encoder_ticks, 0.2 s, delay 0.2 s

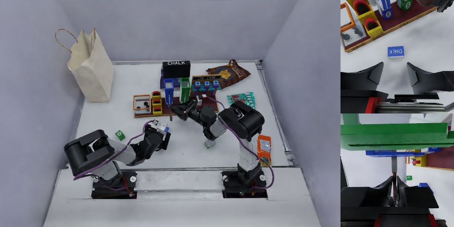R joints 35 116 35 82 -16 90, 329 27 138, 63 78 0, -1 0 -100, 12. L joints -58 83 12 39 -31 -16, 223 94 33, 81 -34 -47, -41 -91 -4, 72. Camera -171 40 954, 49 0 -87, -1 -100 0
2445,3368,2441,2978,1870,3070,12,1383,2995,2181,2491,1694,1871,72

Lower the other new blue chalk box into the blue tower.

2445,3368,2441,2978,1870,3070,0,1387,2971,2192,2518,1672,1880,72
